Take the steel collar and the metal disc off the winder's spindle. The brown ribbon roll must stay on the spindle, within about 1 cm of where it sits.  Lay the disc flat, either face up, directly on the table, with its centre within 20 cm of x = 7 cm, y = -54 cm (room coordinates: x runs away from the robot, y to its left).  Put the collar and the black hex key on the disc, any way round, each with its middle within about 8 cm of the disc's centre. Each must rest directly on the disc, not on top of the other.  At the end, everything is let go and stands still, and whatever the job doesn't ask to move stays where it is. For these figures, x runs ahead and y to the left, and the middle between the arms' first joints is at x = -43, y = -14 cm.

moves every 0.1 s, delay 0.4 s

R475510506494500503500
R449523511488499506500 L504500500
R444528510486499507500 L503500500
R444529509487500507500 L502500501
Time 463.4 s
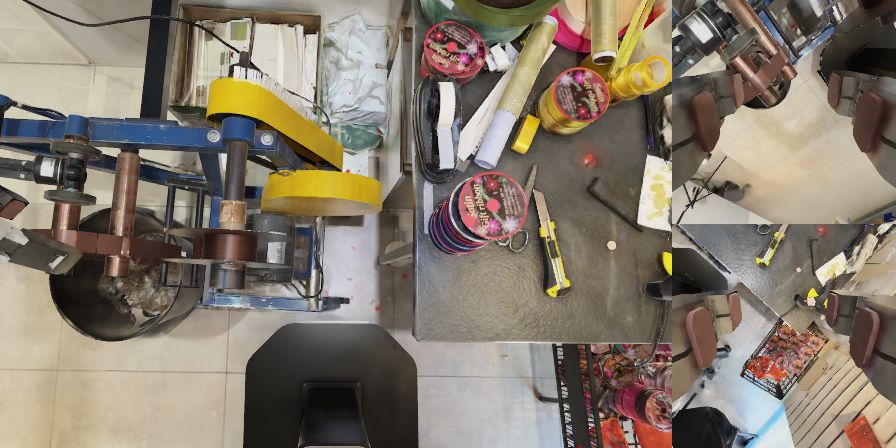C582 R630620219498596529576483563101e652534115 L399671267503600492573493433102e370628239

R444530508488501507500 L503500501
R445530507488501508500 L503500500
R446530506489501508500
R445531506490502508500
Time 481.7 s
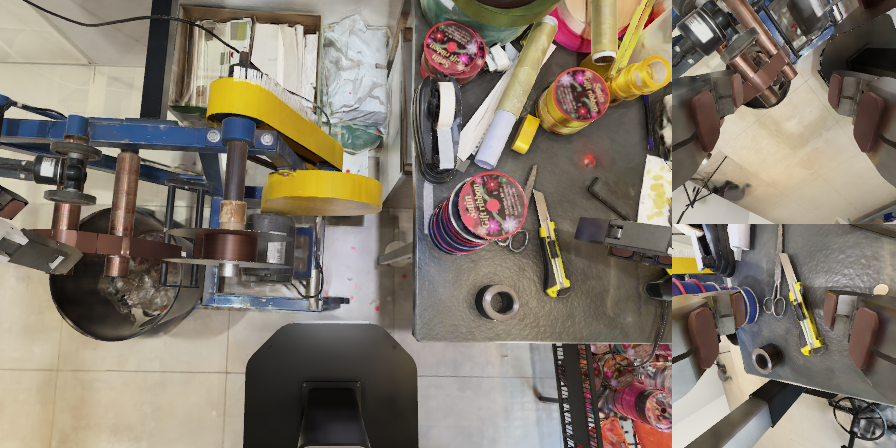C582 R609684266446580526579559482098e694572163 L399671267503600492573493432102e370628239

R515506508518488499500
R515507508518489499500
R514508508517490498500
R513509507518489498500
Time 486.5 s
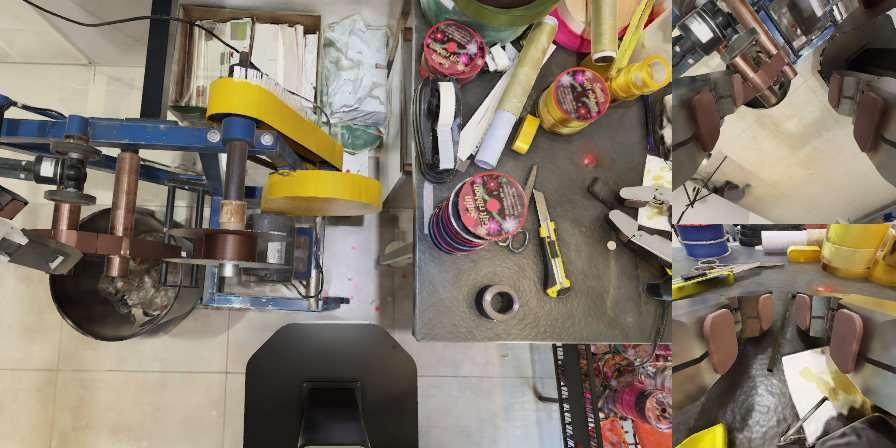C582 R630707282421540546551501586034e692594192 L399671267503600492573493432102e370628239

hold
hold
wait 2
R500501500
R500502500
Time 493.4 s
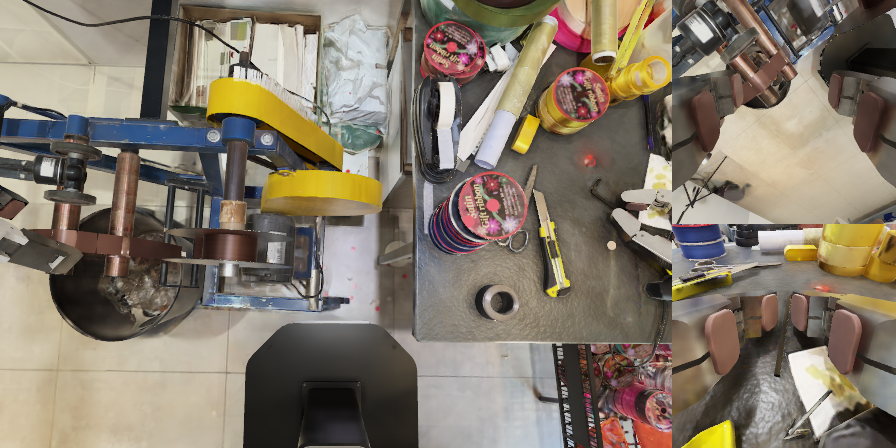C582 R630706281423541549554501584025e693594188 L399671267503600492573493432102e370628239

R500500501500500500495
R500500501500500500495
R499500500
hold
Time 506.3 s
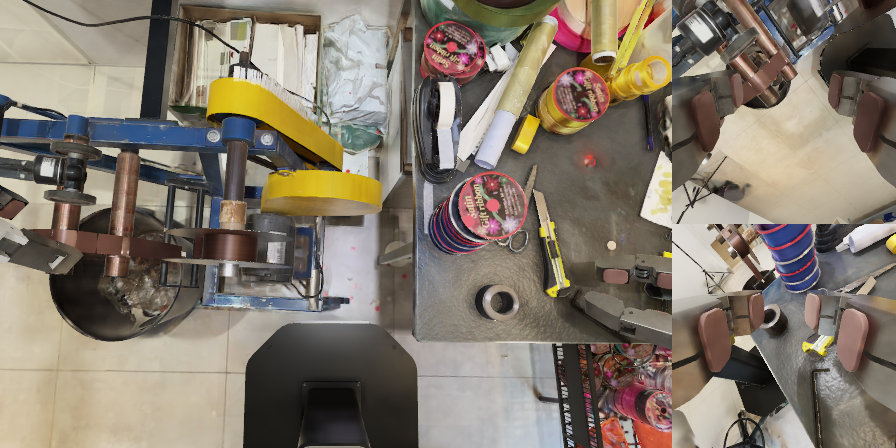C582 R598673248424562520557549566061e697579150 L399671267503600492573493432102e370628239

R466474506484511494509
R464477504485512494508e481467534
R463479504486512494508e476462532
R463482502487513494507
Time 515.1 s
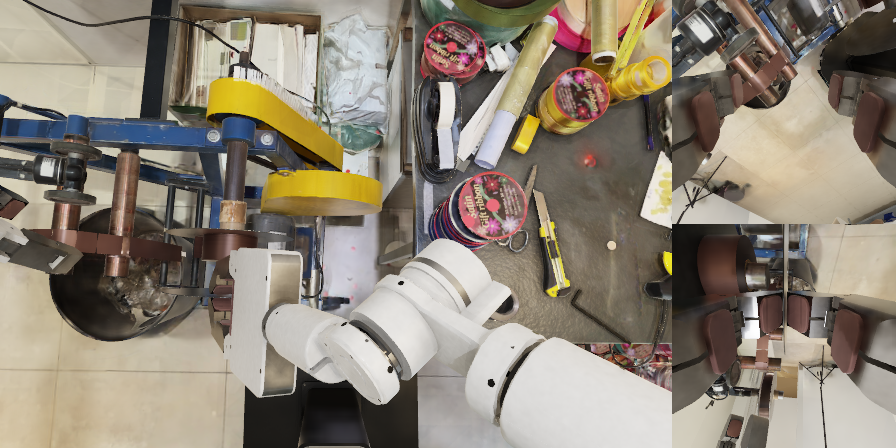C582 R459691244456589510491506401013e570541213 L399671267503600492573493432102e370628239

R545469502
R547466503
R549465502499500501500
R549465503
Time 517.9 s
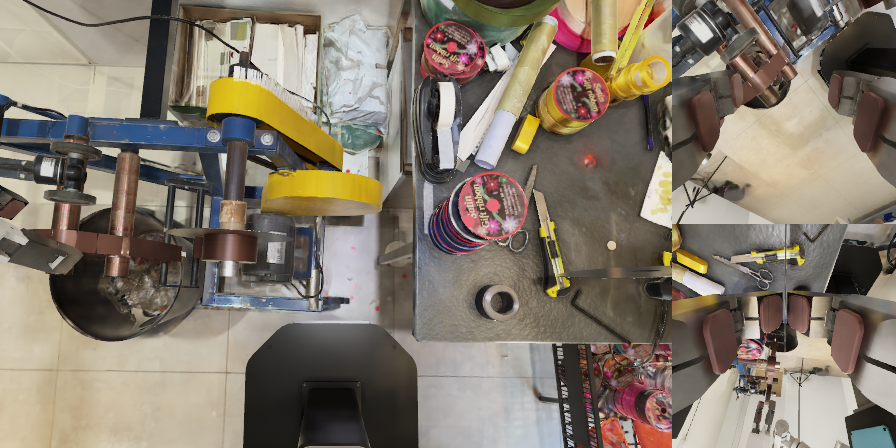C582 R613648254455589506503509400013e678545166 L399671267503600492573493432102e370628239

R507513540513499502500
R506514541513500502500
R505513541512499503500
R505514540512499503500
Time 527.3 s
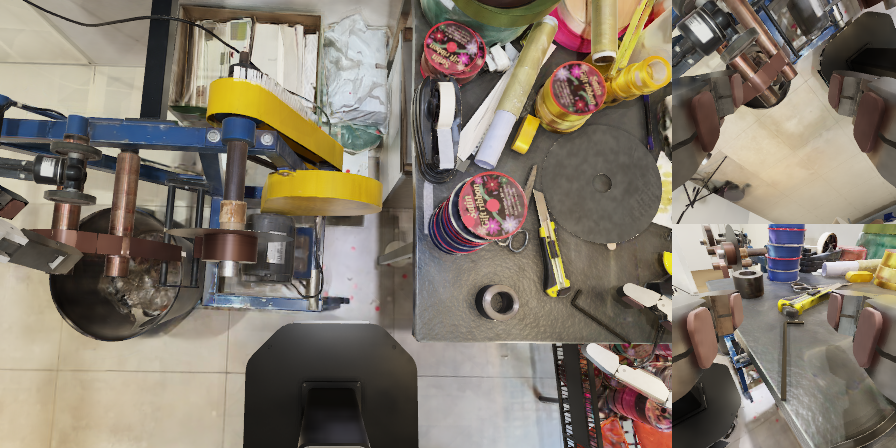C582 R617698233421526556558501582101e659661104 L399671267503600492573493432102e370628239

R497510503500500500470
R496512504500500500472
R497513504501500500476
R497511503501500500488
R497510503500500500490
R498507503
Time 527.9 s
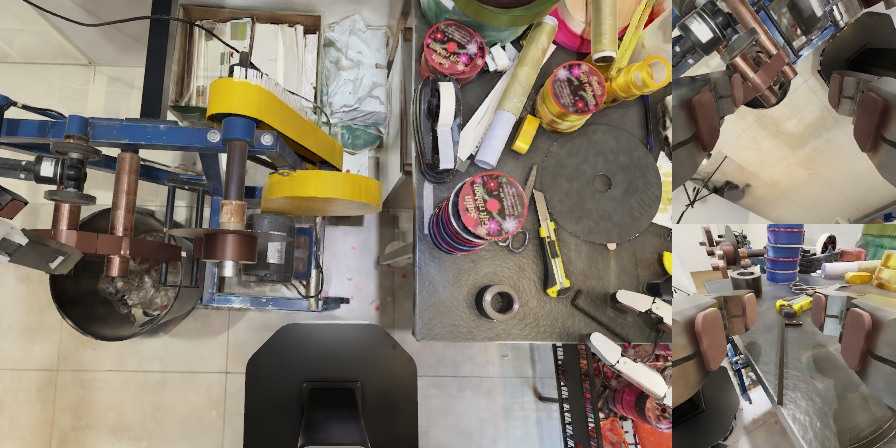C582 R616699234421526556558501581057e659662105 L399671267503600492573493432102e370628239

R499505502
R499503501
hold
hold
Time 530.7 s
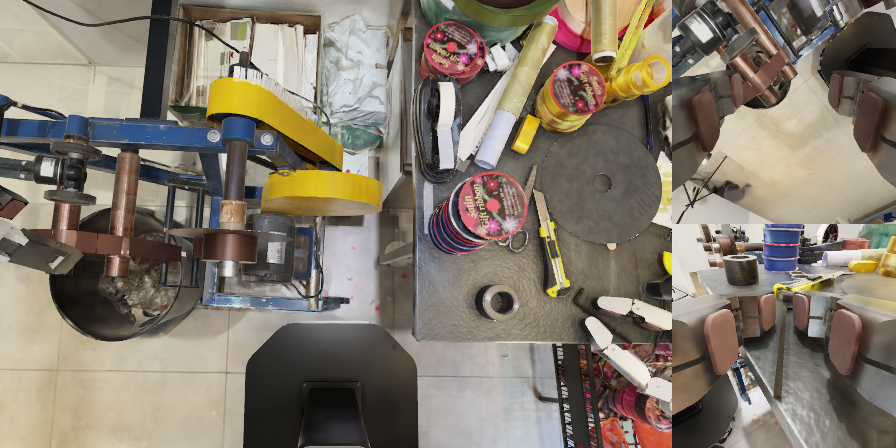C582 R615707236421525556558501581028e657665108 L399671267503600492573493432102e370628239

hold
hold
hold
R499500500500500500495
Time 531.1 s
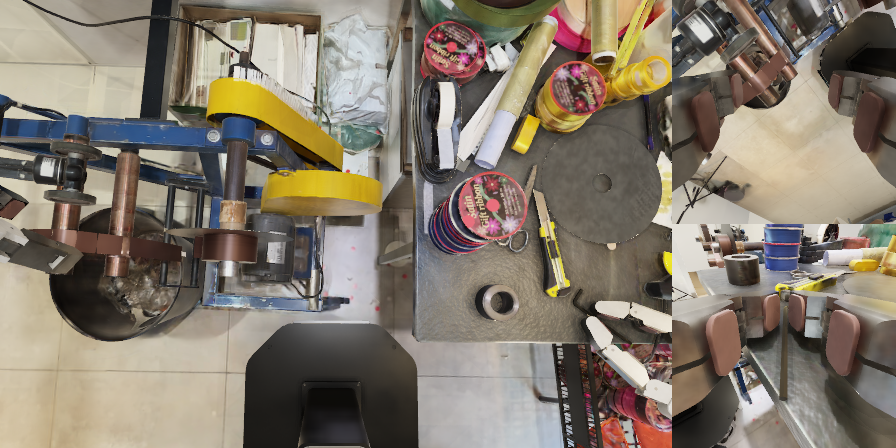C582 R615707235422526556559502581021e656665107 L399671267503600492573493432102e370628239

R499500500500500500495
hold
hold
hold
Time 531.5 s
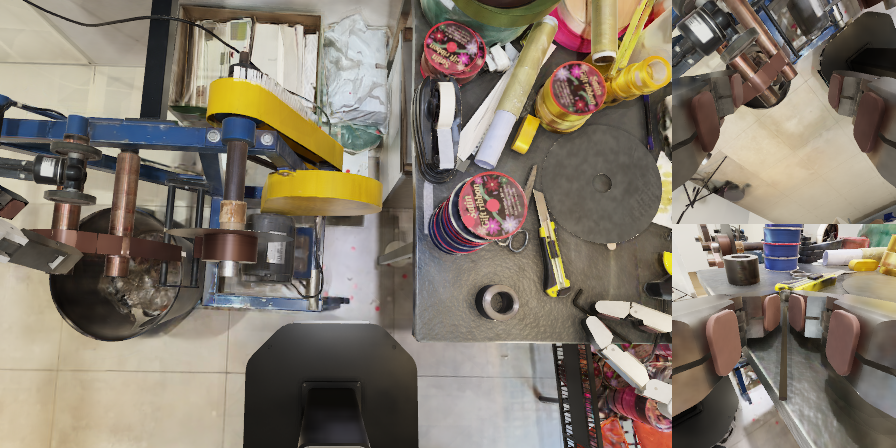C582 R615707235422526557559502581017e656665106 L399671267503600492573493432102e370628239

R499500501
hold
hold
hold
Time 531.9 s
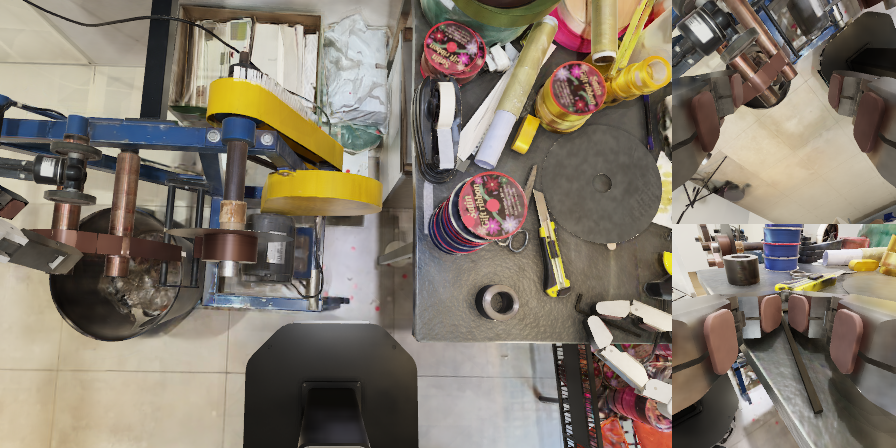C582 R614707235422526557559501581017e656665106 L399671267503600492573493432102e370628239

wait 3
R500499500
R499497500
R499494500
R500492500
R500488501
R500486503
R499487506
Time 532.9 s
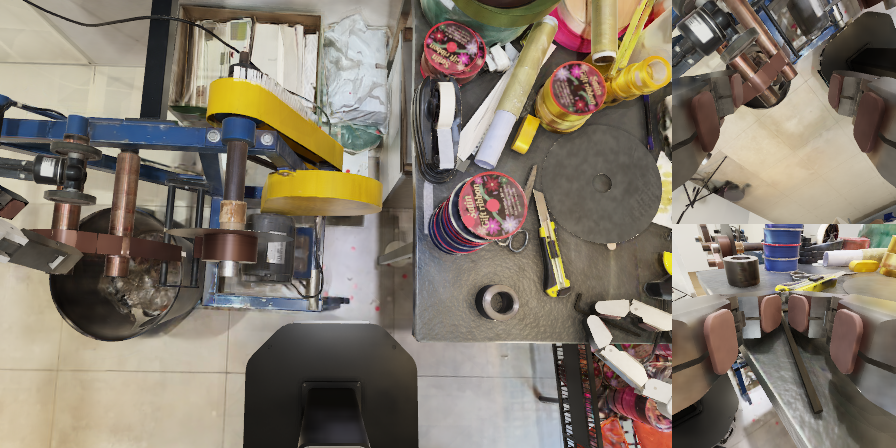C582 R614706235421526556559502581017e656665106 L399671267503600492573493432102e370628239

R498488509
R499493505
R500498501
hold
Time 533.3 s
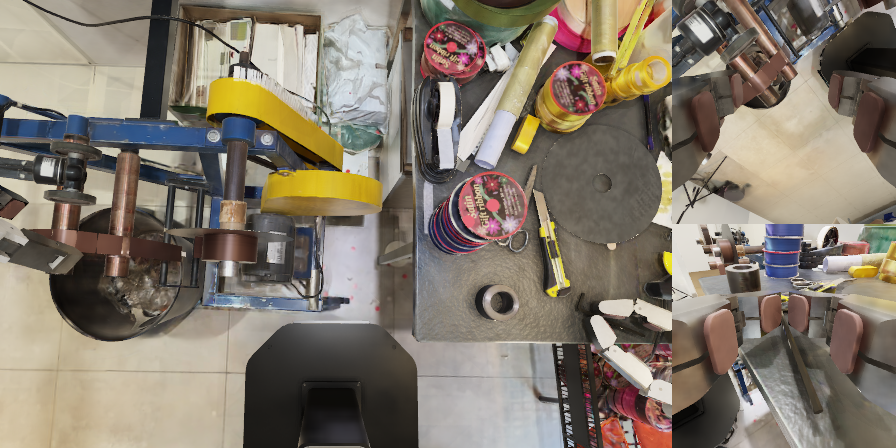C582 R613701236422526556559502581017e657664106 L399671267503600492573493432102e370628239

hold
R499491513500501499500
R497483525500503499500
R499485532500504499500
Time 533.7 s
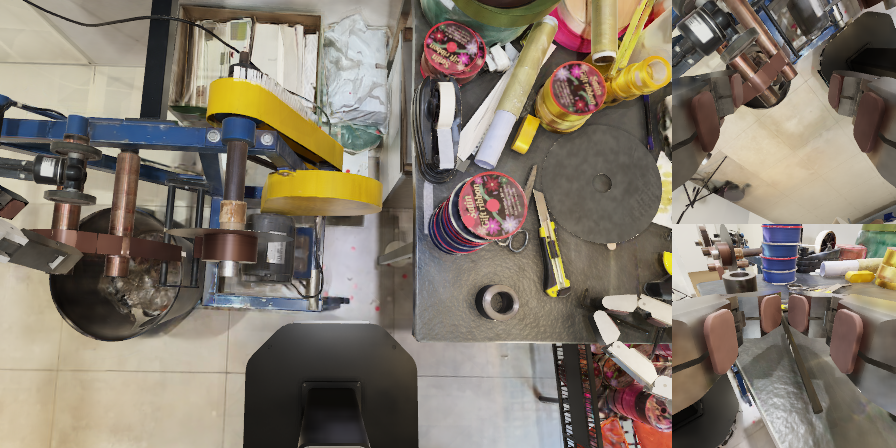C582 R613699238422526556559502581017e658663107 L399671267503600492573493432102e370628239

R502490536499504498500
R505496541499505498500
R509499545499506498500
R509500546499505498500
R509500547499505498500
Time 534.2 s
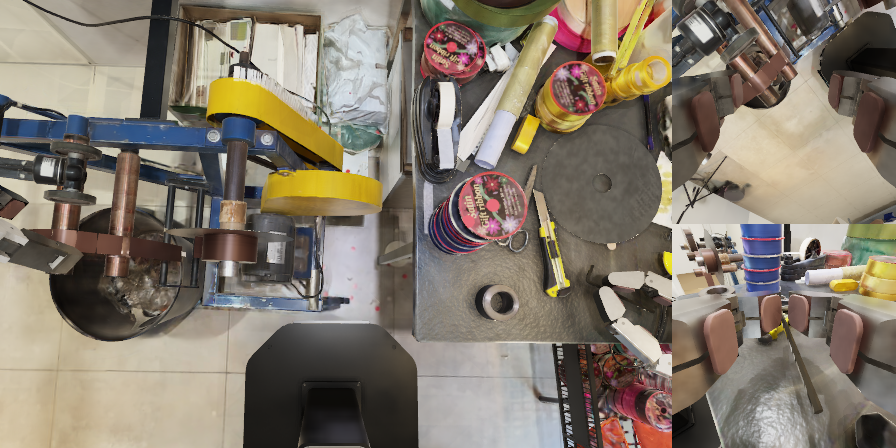C582 R614694249425527560563502577017e660664110 L399671267503600492573493432102e370628239

R509500548499506498500
R509500547499506498500
R509500546499505498500
R509501547499505497500
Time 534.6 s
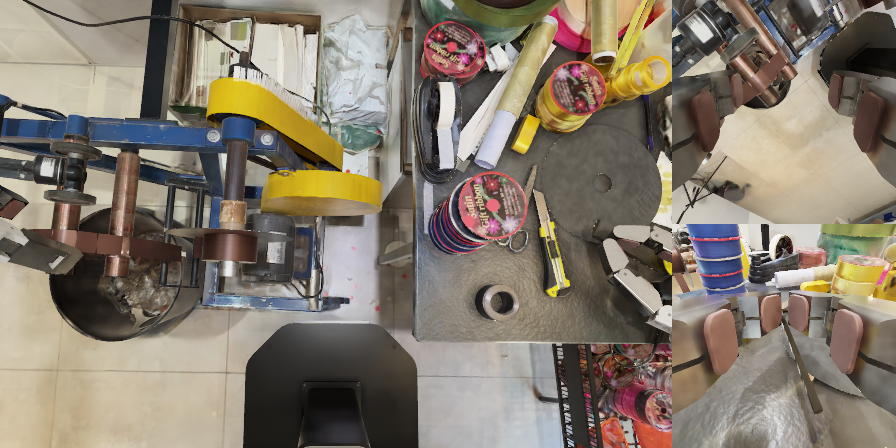C582 R618693272432531566570502571017e666666122 L399671267503600492573493432102e370628239

R508503541499505498500
R507504534499505498500
R504510522e503500514
R501515511
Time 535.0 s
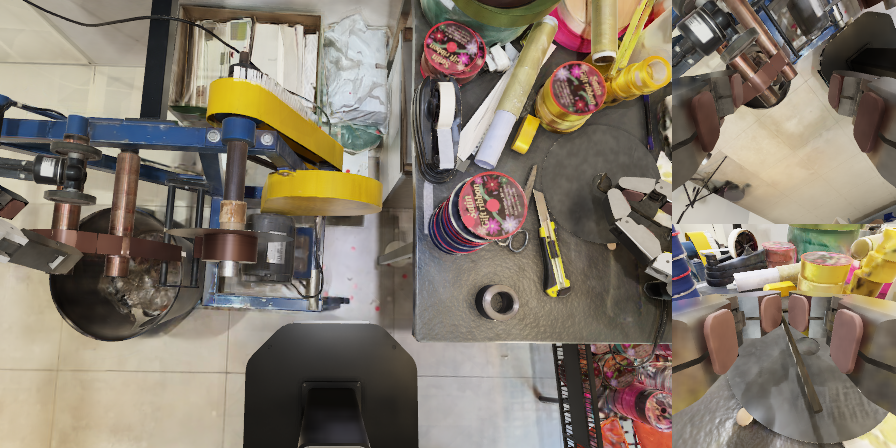C582 R622694292439535571577501564017e669667134 L399671267503600492573493432102e370628239

R501518506
R500518504
R500510502
R499502501
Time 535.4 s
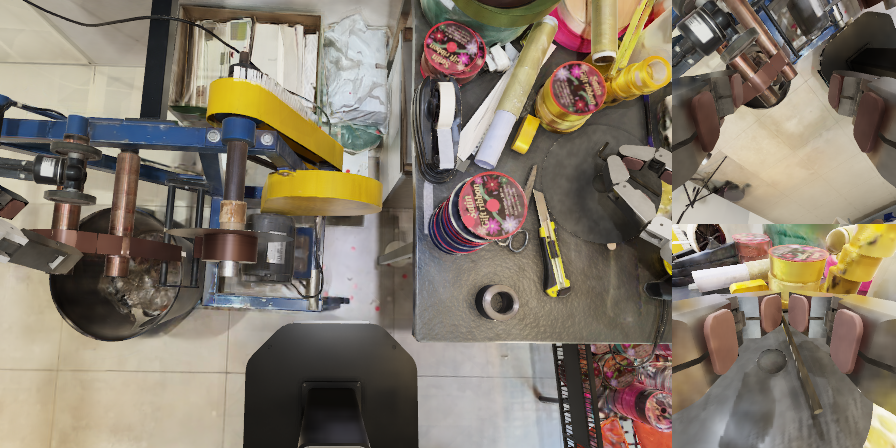C582 R625700302444538574579500561017e671668141 L399671267503600492573493432102e370628239

hold
hold
hold
R501502499501500502500
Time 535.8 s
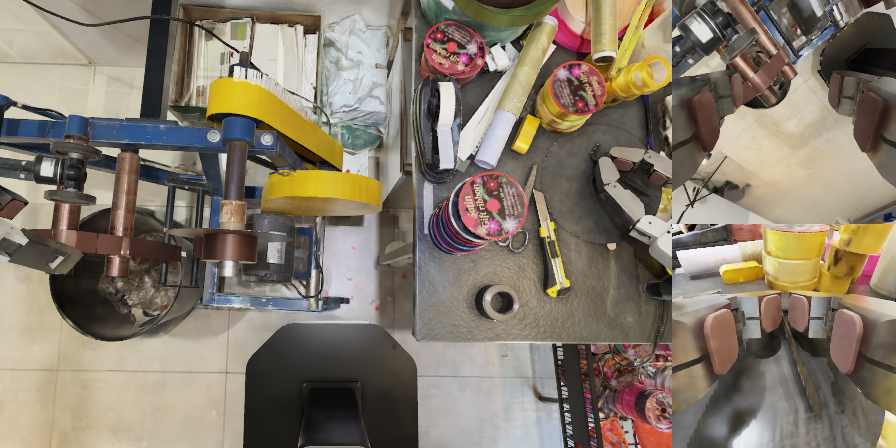C582 R625705303444538574580501560017e669670143 L399671267503600492573493432102e370628239

R502504499501500503500
R501503500
hold
hold
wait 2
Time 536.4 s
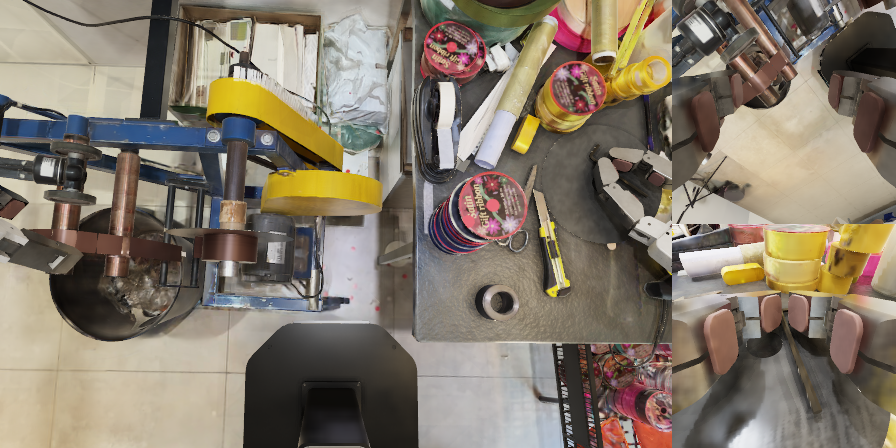C582 R625706303443535574579502561017e667672143 L399671267503600492573493432102e370628239

R500500500500500500509
R500499500500500500509
R500498500500500500508
R500497500500500500508
R501489498500500498505
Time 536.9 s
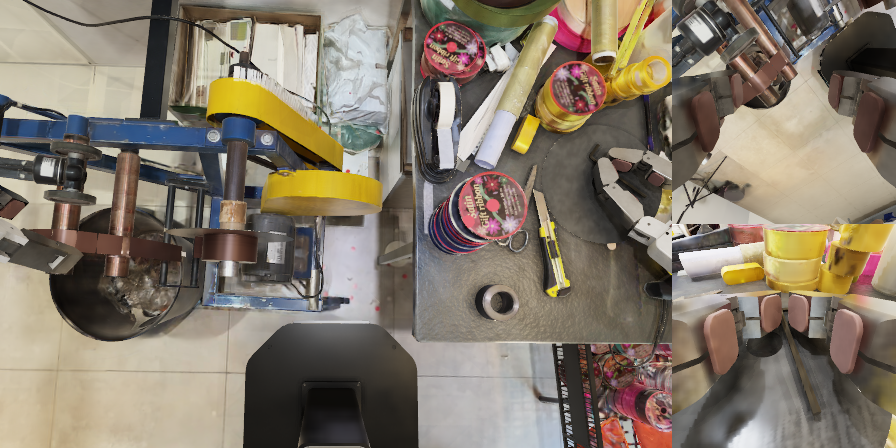C582 R625706303443535574579502561023e667672143 L399671267503600492573493432102e370628239

R502481497499500497506
R491481483497492495515
R480484469497484493516
R479485466497482492517
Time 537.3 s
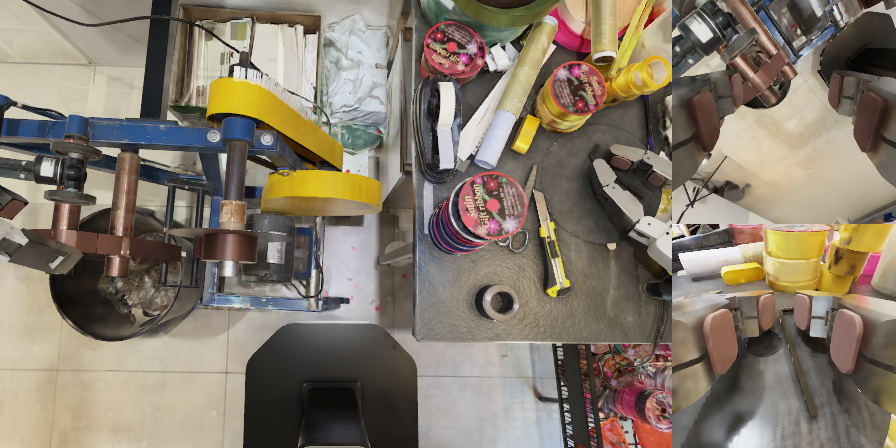C582 R625703303443536574579501561035e669670143 L399671267503600492573493432102e370628239

R478488466497482492515
R478490466497482492517
R478491466497483492514
R479492466498483491517
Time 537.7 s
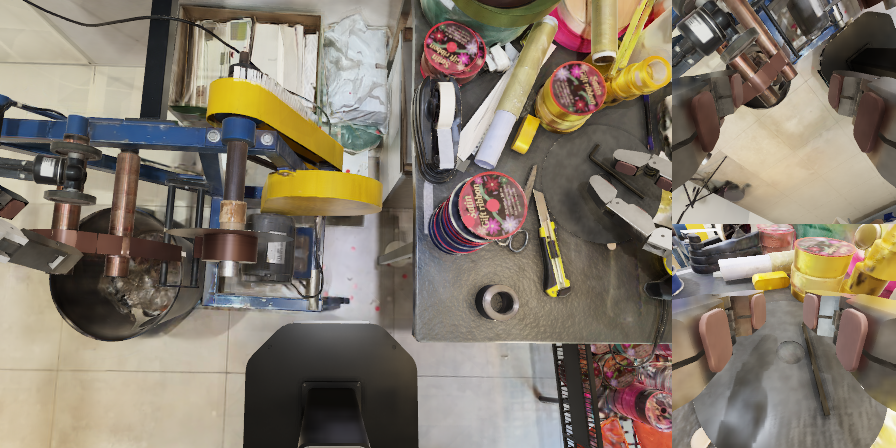C582 R618696292434545560566498575060e677661147 L399671267503600492573493432102e370628239

R478494465498482491513
R477495466497482492515
R476496466497483492512
R475497466498483492500e502488529
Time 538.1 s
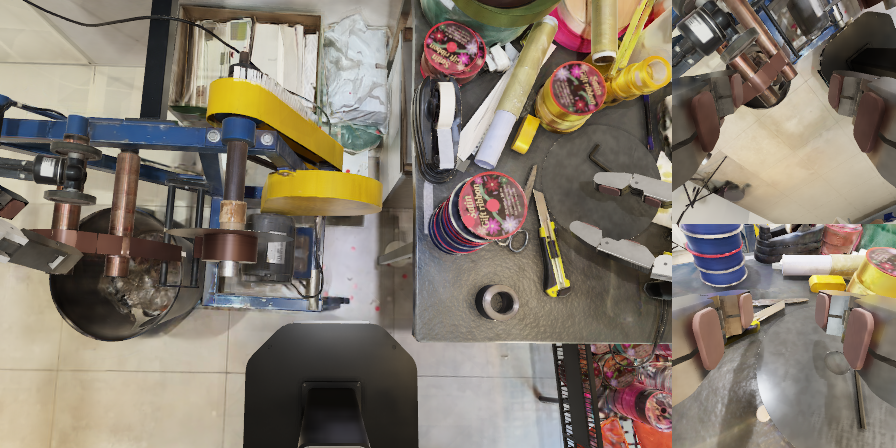C582 R607693276426555538543496590086e684653156 L399671267503600492573493432102e370628239

R474498466498482492500
R475499467498482491500
R473498468499483492500
R474498472499485493500
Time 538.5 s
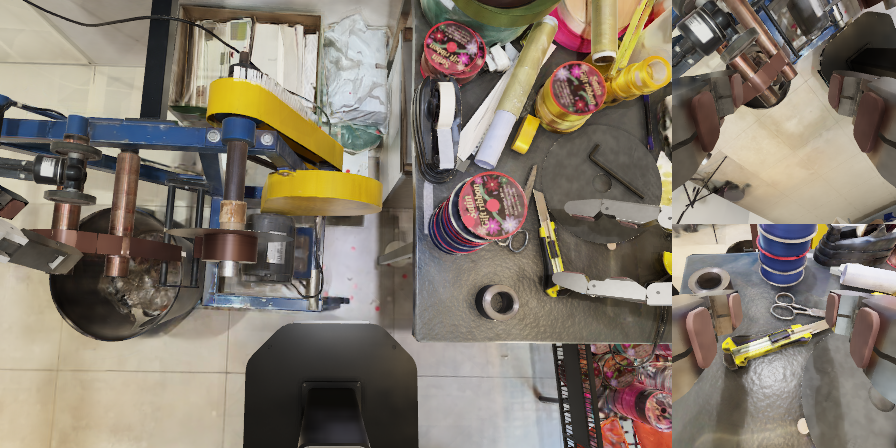C582 R596691260426565515517496599101e685648169 L399671267503600492573493432102e370628239

R476500475498486494500
R487499487499492497500
R496499498
hold
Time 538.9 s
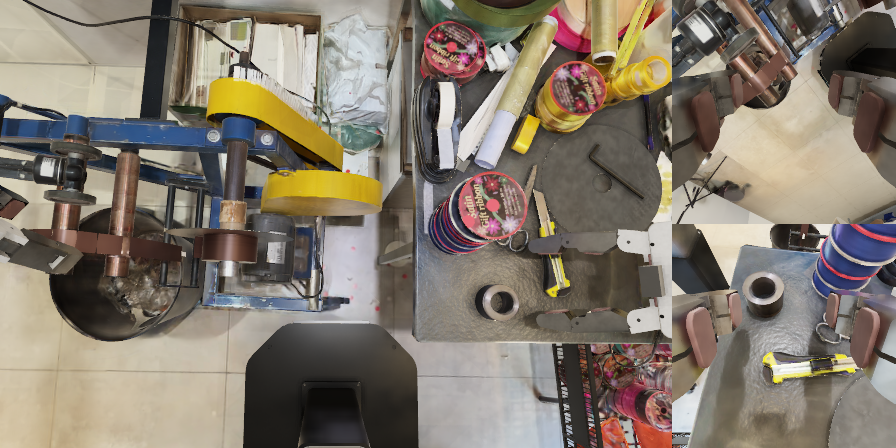C582 R585691245433574494491499600101e683646182 L399671267503600492573493432102e370628239

hold
hold
R494512499
R488524498501500499500
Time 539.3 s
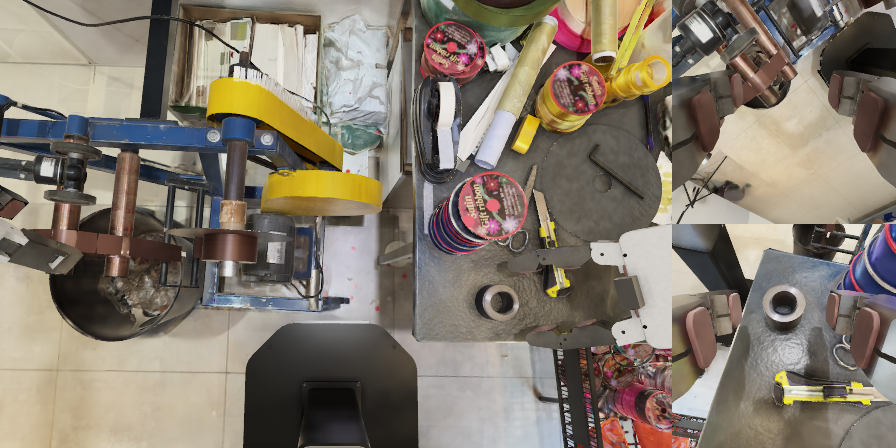C582 R581691241436576489483501599101e680646189 L399671267503600492573493432102e370628239

R487526496
R488523496
R491518497500500500488
R494512498500500500488
R497506499499500500486
R498502499499500500488
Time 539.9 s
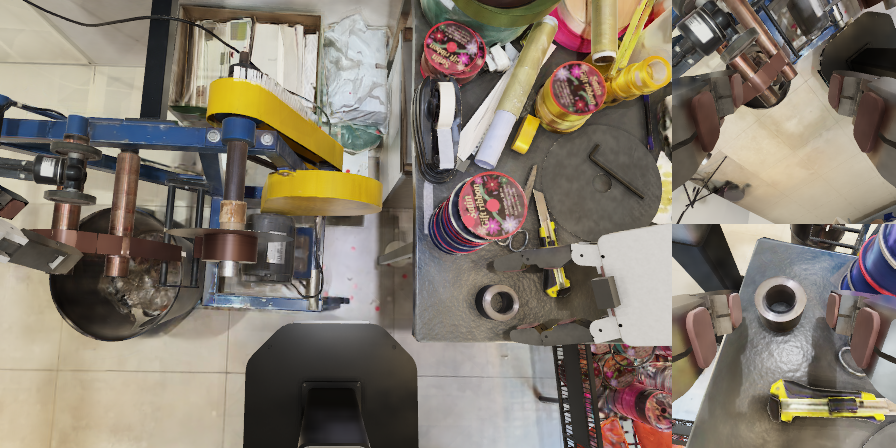C582 R577699242437577490484500599101e679649187 L399671267503600492573493432102e370628239

R499501500500500500493
R500501500501500500493
R499500500500500501496
R499500499500500500492
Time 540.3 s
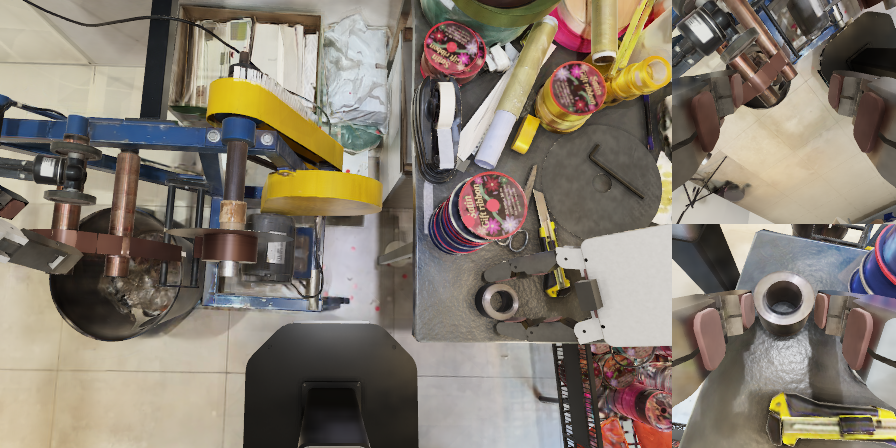C582 R574704241437577489484500599075e678651186 L399671267503600492573493432102e370628239

R499500499500500500496
R499500500500500500494
R498500500500500500496
R498499500500500500494
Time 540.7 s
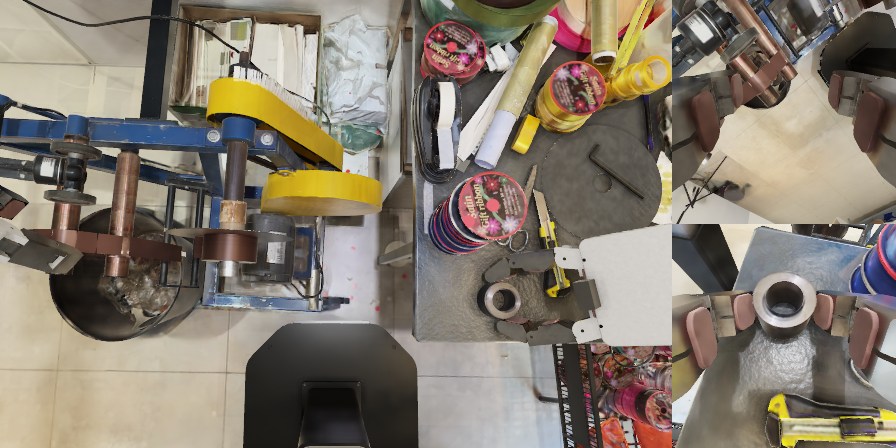C582 R575705241437577490484500599058e678651186 L399671267503600492573493432102e370628239

R499497500500500500496
R499495500
R499490500
R499485500500500500506
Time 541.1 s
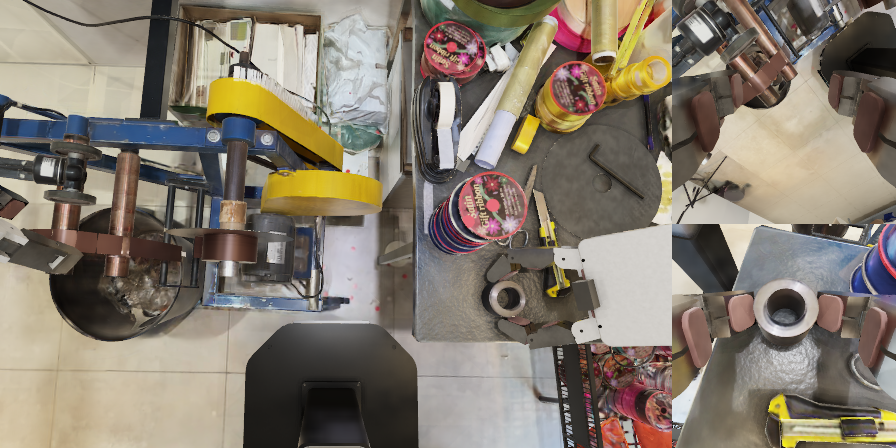C582 R575705241437577490484500599043e678651186 L399671267503600492573493432102e370628239

R499482501500500500506
R500479501500500501506
R500487501501500501506
R500497501501500500506
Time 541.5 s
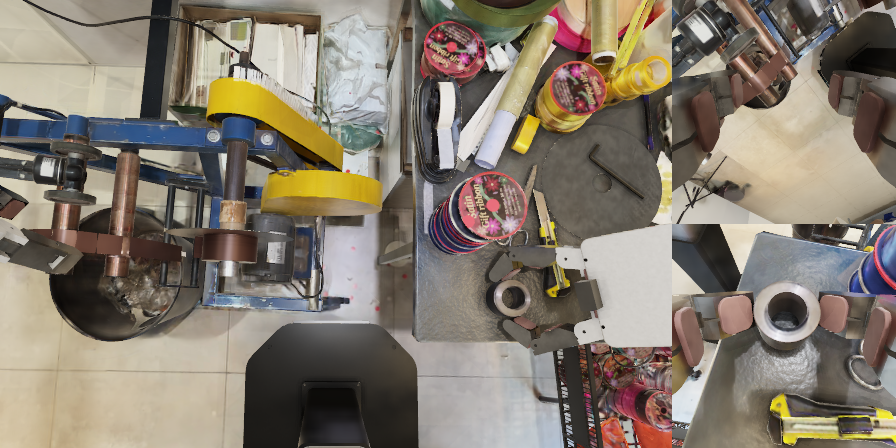C582 R574701241437577489484501599038e678650188 L399671267503600492573493432102e370628239

R500500500500500500506
R499500500500500500506
R499500500500500500506
R513493519500508500506
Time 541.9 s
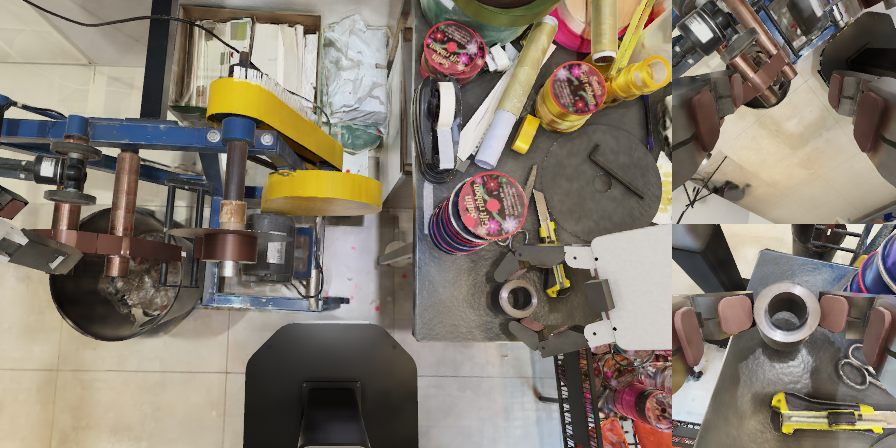C582 R574696241437577489484500599038e678648189 L399671267503600492573493432102e370628239

R527485538500515500506
R533486545500517499506
R533489545500517499506
R532493545500517500506
R532496545500517500506
R532502544500517500506
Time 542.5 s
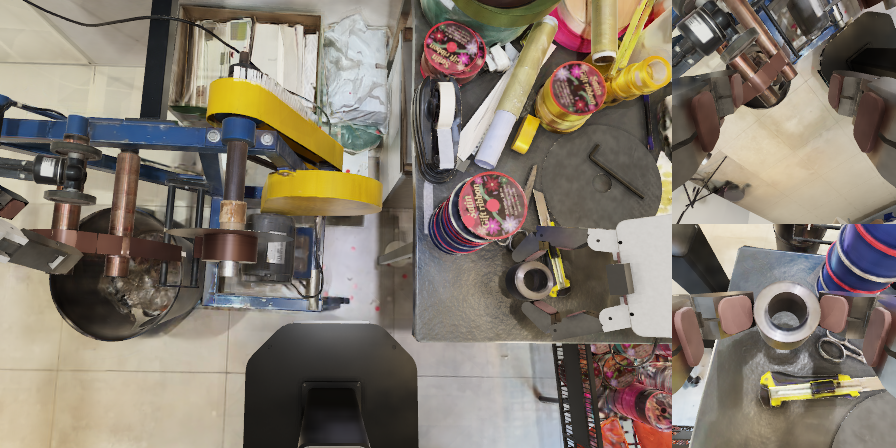C582 R581692251436577498498500600038e680646188 L399671267503600492573493432102e370628239

R530505543501517500506
R527509537500515500506
R524512533500513500506
R520513528500511501506
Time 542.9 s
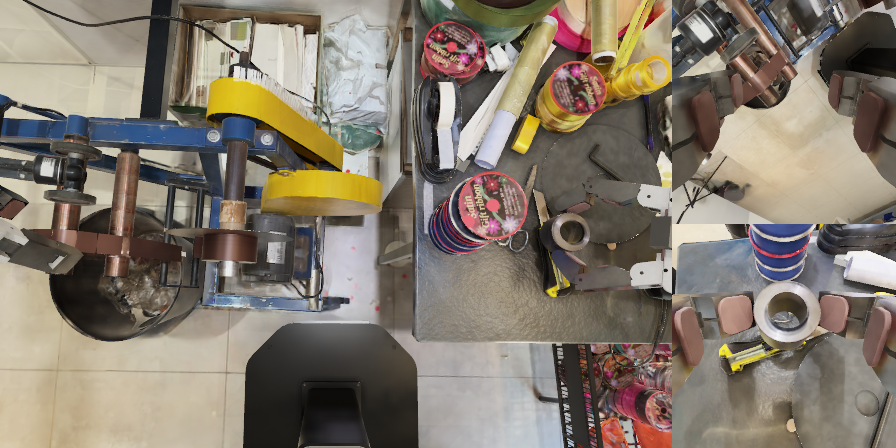C582 R597689273439577517527500596038e683643185 L399671267503600492573493432102e370628239

R517514523500510501506
R509517512500506500506e502500493
R502518502500501500506
R500516499499500500506
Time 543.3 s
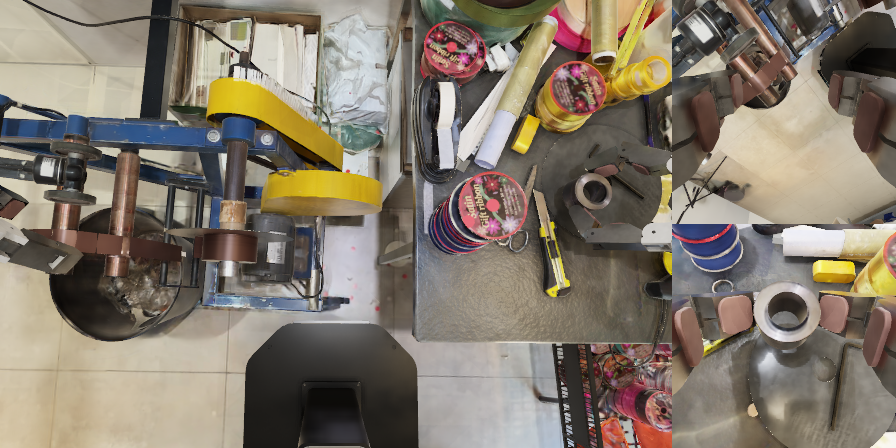C582 R608694288443577530546500589038e684642183 L399671267503600492573493432102e370628239

R499512499499500500506
R499506500500500500506
R500502500500500500506
R500501499500500500506
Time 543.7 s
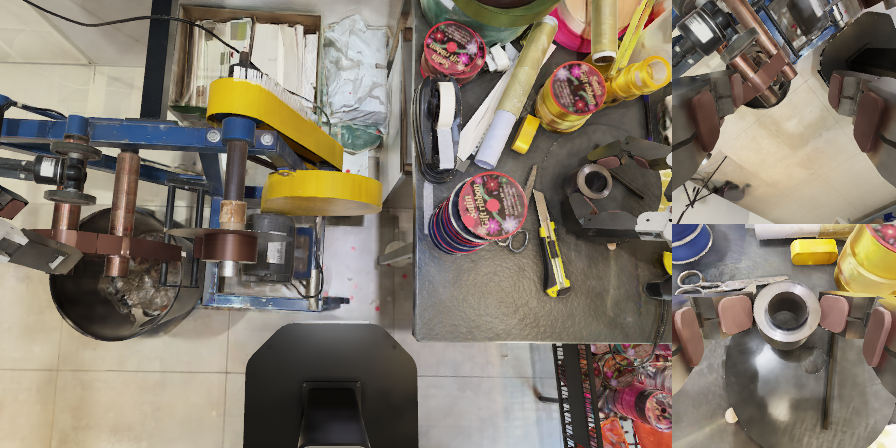C582 R611701291445577532552501586038e685643180 L399671267503600492573493432102e370628239

R500500500500500500506
R499500500500500500506
R499500500500500500506
R500500500500500500506
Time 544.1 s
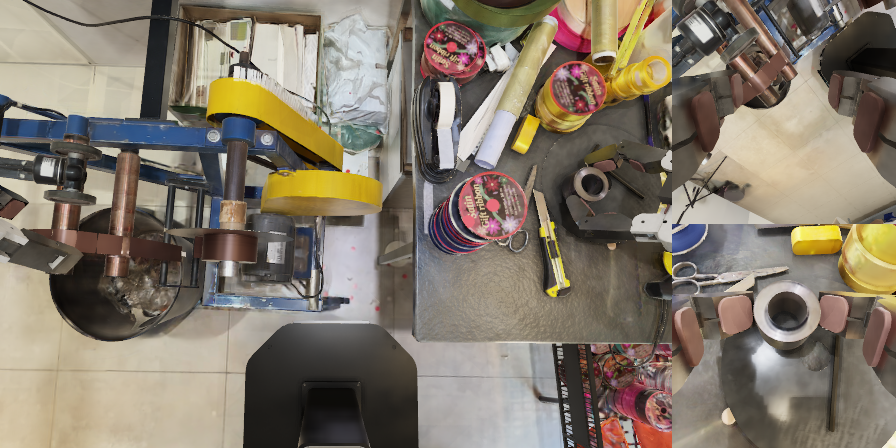C582 R611703291445577532552501585038e684644180 L399671267503600492573493432102e370628239

R500501500500500500506
R500502500500500500506
R500502500500500500506
R500502500500500500506
R500502500500500500506
R500502500500500500506
R500502500500500500506
R499502500501500500506
R500502501501500500506
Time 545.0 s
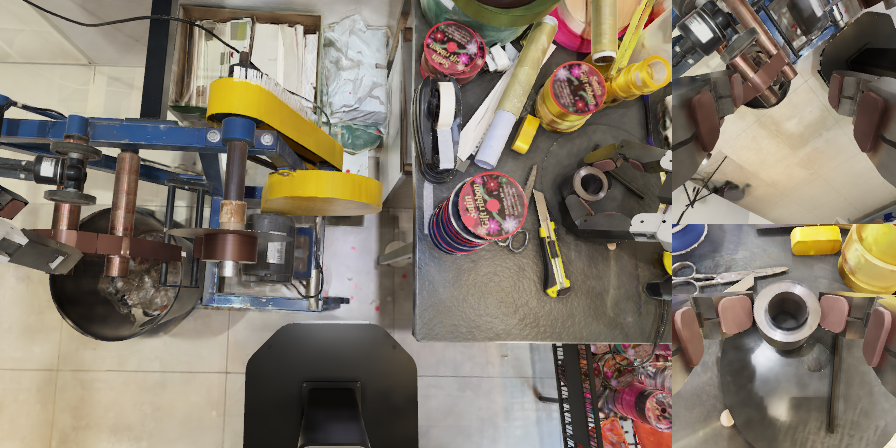C582 R611703291445577533552501586038e684644180 L399671267503600492573493432102e370628239

R500503500500499500506
R500502500500500500506
R500502499500500500506
R500502500500500500506
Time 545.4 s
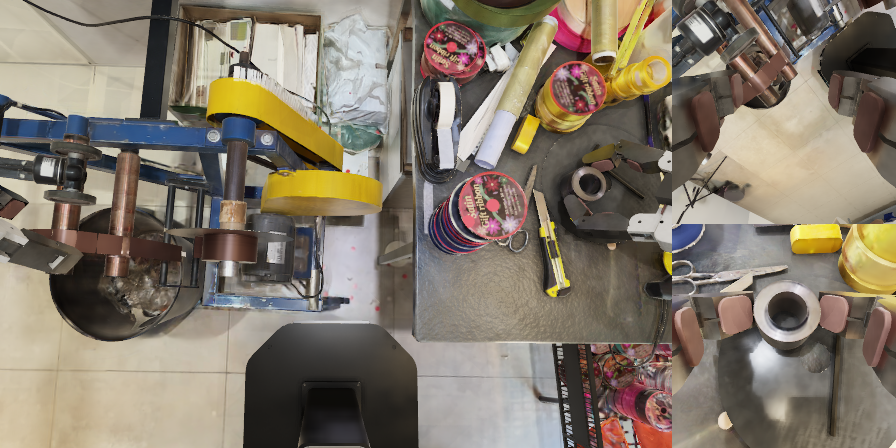C582 R611705292445577533552500586038e684645179 L399671267503600492573493432102e370628239

R500500500500500500506
R500500500500500500506
R500501500500500500506
R500500500500500500506
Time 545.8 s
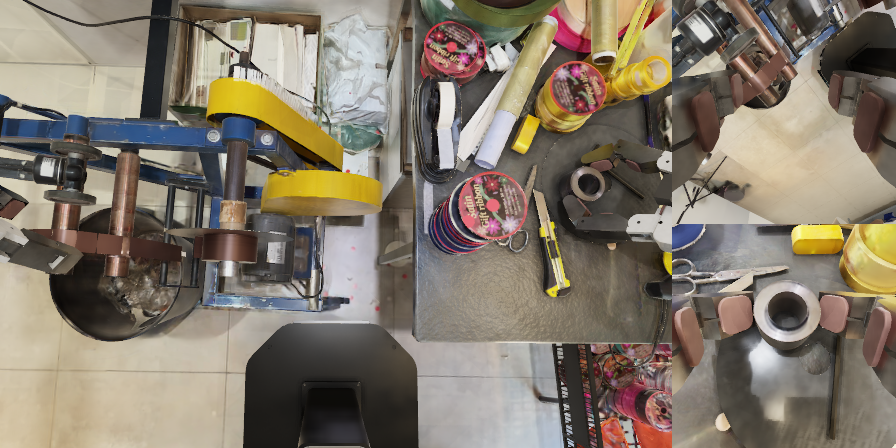C582 R611705292445576533551500586038e684645179 L399671267503600492573493432102e370628239

R501500500500500500534
R501499500500500500534
R501497499500500500527
R502495499500500500519
R504492498500500500515
R506489497500500500510
R511480495
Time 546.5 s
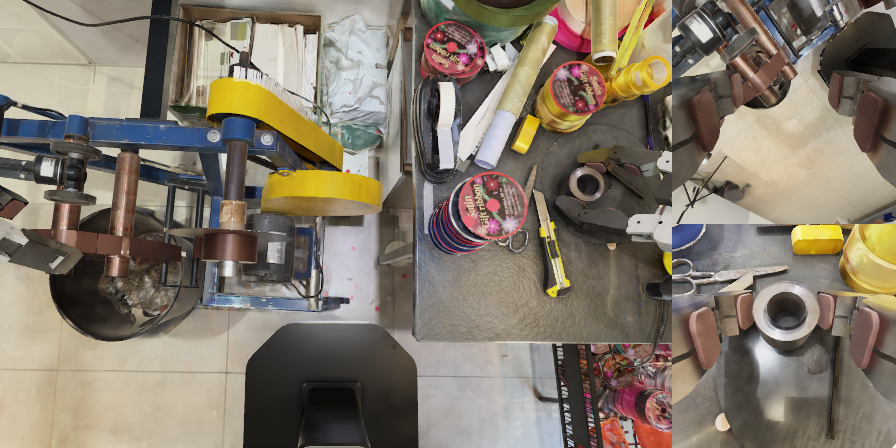C582 R611705292445576533551500586079e685645179 L399671267503600492573493432102e370628239

R514471493
R518458491
R521449490
R524445490
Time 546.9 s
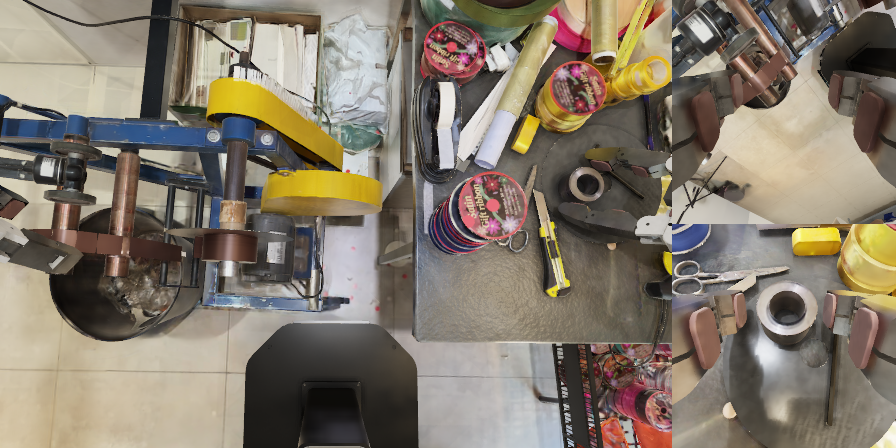C582 R613699290445577532551501586093e686642179 L399671267503600492573493432102e370628239

R524442490
R514466496
R503490501
hold
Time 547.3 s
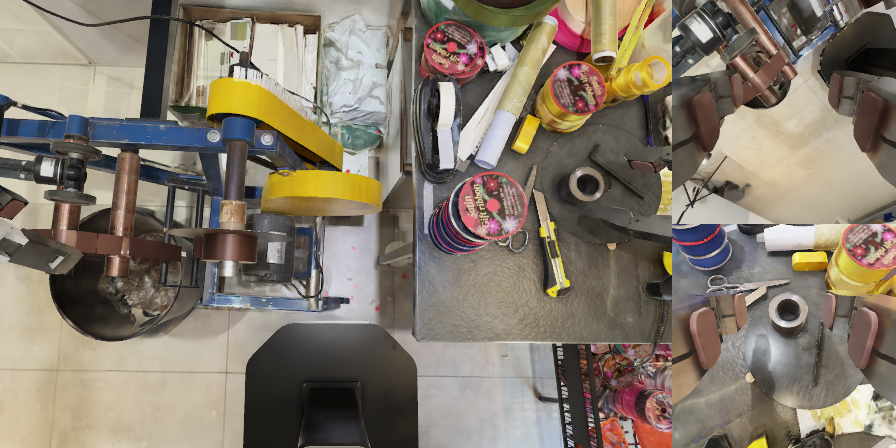C582 R621679284444577532551501586093e689636179 L399671267503600492573493432102e370628239

hold
hold
hold
hold
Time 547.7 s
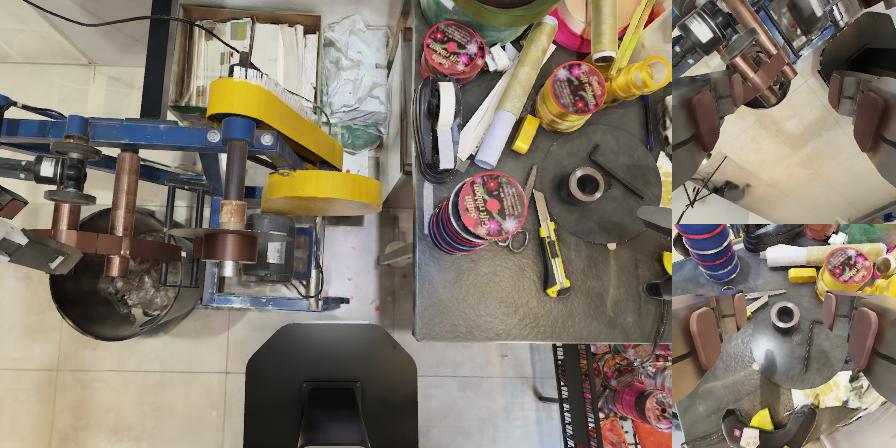C582 R624669283444576533551500586093e690632180 L399671267503600492573493432102e370628239

hold
hold
hold
hold
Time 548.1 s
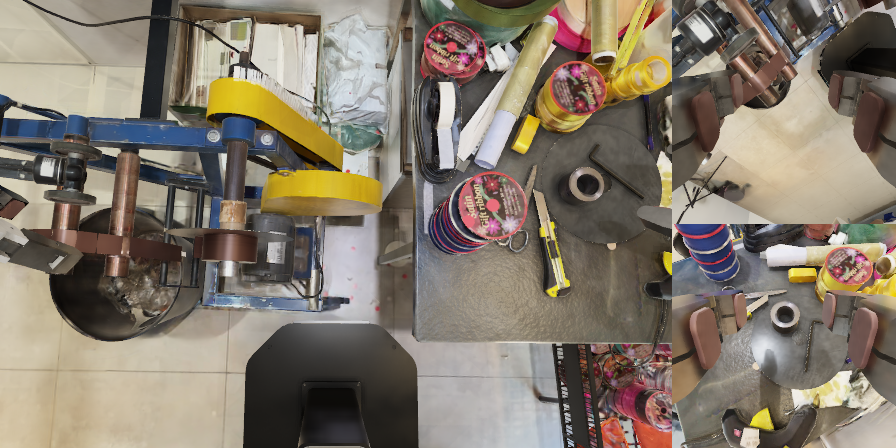C582 R624669283444576533551500586093e690632180 L399671267503600492573493432102e370628239

hold
hold
hold
hold
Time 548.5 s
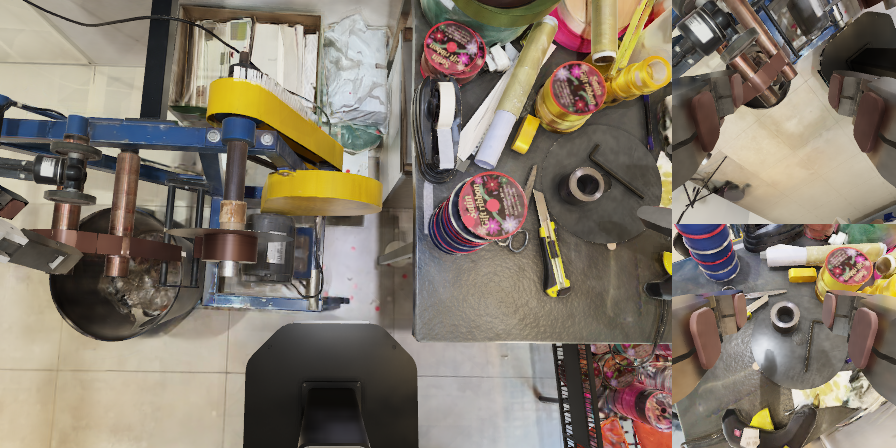C582 R624669283444576533551500586093e690632180 L399671267503600492573493432102e370628239

done
